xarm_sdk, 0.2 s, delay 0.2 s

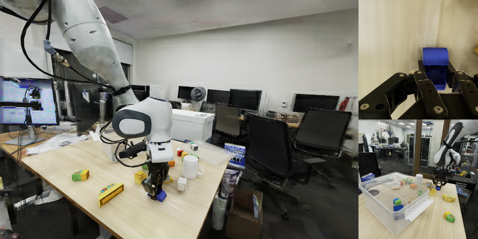R 465 -284 16, 0 0 -100, 98 17 0, 32. Camera 139 -595 403, 79 56 -23, 59 -81 6
arm.set_servo_cartesian([464.6, -283.8, 16.2, -179.8, -0.1, 100.1])
arm.set_gripper_position(307)

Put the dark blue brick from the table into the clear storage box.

arm.set_servo_cartesian([467.2, -280.9, 97.2, -179.7, -0.2, 104.5])
arm.set_gripper_position(3)
